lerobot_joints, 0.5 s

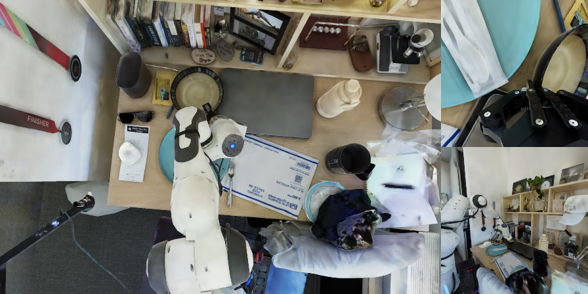R joints 27 31 -7 -119 81 168 -9, 618 190 43, 37 33 -87, 65 58 49, 8. Camera 392 91 1285, 9 2 -100, 22 -97 0
{"j1.pos": 26.9, "j2.pos": 31.2, "j3.pos": -6.9, "j4.pos": -118.6, "j5.pos": 81.2, "j6.pos": 167.9, "j7.pos": -9.3, "grip.pos": 9}

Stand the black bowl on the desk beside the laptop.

{"j1.pos": 26.8, "j2.pos": 31.0, "j3.pos": -6.8, "j4.pos": -118.5, "j5.pos": 81.5, "j6.pos": 168.1, "j7.pos": -9.6, "grip.pos": 0}
